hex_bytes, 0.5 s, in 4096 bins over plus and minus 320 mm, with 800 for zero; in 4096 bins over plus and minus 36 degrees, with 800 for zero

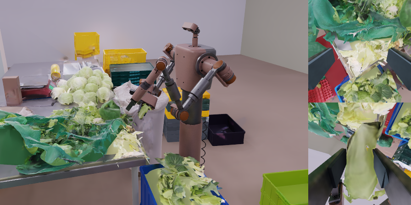R -77 652 1605, -21 43 -88, 86 51 4, 37. L -128 535 1415, -56 81 15, 27 1 96, 77. Camera 825, 0 34 94, 100 0 0

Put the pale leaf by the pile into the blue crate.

81391A8C8787710A11978800800800800800800019
